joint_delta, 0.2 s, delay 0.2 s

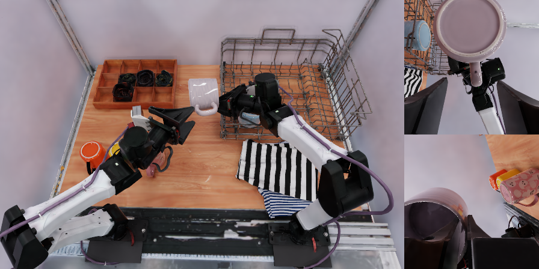R joints 24 89 66 0 -35 89, 351 -7 260, 45 83 -33, -36 -17 -92, 7. L joints -45 53 38 14 -16 -90, 265 57 312, 87 -49 -5, 4 -2 100, 68. Camera -166 -1 948, 50 3 -86, 2 -100 -2

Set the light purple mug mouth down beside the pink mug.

R500500500500500500493 L572501555399606419501
